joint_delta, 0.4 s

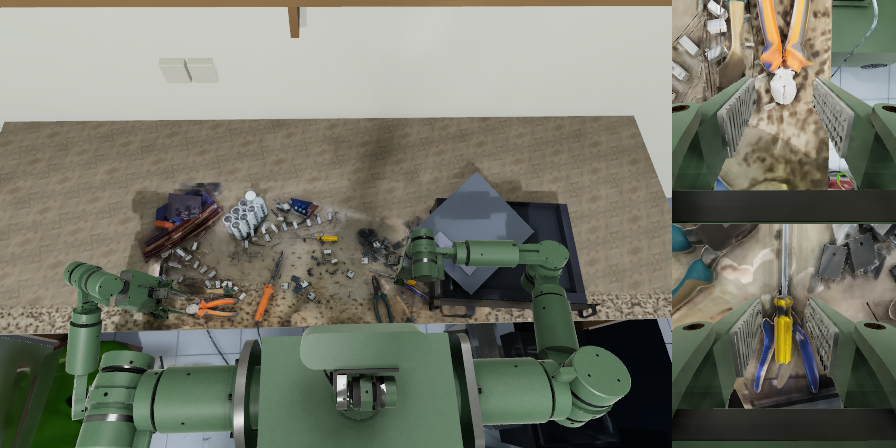R joints 160 -76 -2 100 70 -86 -166, 347 -189 48, 0 0 -100, 95 -30 0, 35. L joints -79 -59 75 -131 -61 115 68, 261 478 86, 0 -34 -94, -100 0 0, 45. Camera -2 45 1283, 39 -3 -92, -2 -100 2

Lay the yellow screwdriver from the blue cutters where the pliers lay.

R497502463482497542500496 L500500500500500500500501
